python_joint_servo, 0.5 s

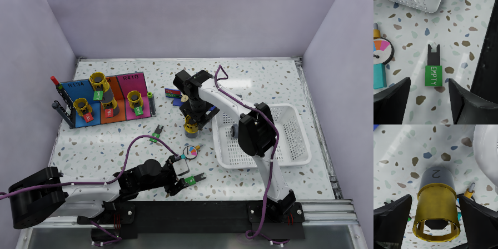R joints 39 131 118 -76 13 85, 346 -19 81, 15 -14 -98, -71 -70 -1, 68. L joints -65 65 11 28 4 1, 119 24 62, 32 -84 -44, -93 -36 3, 57. Camera -165 19 967, 49 -1 -87, -1 -100 0
right.servo_j([0.682, 2.278, 2.061, -1.320, 0.230, 1.477])
right.gripper.move(0.068)
left.servo_j([-1.128, 1.132, 0.190, 0.488, 0.063, 0.019])
left.gripper.move(0.057)

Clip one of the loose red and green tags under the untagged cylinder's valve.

right.servo_j([0.660, 2.288, 2.100, -1.359, 0.103, 1.444])
left.servo_j([-1.170, 1.114, 0.185, 0.474, 0.032, 0.020])
left.gripper.move(0.058)
